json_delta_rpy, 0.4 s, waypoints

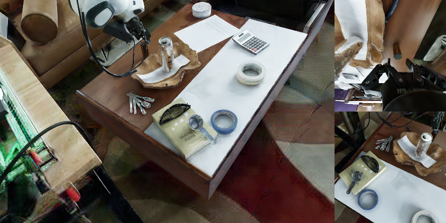R 616 227 96, 38 7 -92, -19 98 -1, 58. Camera 158 -594 721, 33 53 -78, 76 -64 -11

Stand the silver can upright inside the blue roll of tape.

{"arm": {"position": {"x": -7.5, "y": -41.4, "z": 120.8}, "rotation": {"roll": -0.5, "pitch": 3.9, "yaw": -1.1}, "grip": 0.94}}
